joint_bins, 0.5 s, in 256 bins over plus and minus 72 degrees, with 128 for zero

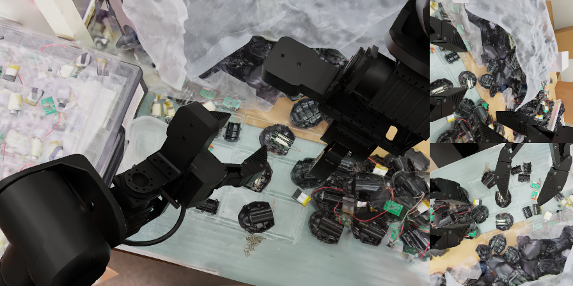R joints -107 -41 109 -111 -142 68 -43, 342 -133 141, 0 0 -100, 82 -58 0, 41. L joints -8 28 -24 -142 40 76 7, 386 -11 108, 53 -55 -64, -72 -69 0, 71. Camera 175 44 750, 30 -1 -95, -4 -100 0

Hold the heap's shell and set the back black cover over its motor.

done
